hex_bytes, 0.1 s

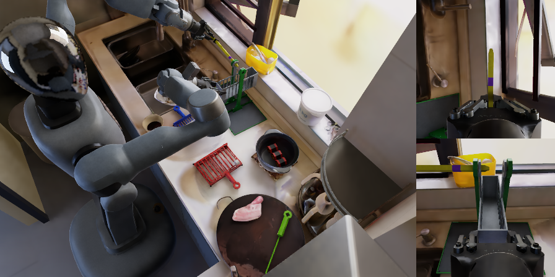R 61 1024 914, 69 60 40, 50 0 -87, 50. L 23 931 1144, 62 71 34, 62 -71 35, 10. Camera 1413, 0 84 54, 100 0 0

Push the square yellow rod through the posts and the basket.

800800800800800800E7F7E97FD7FF800800800FFF
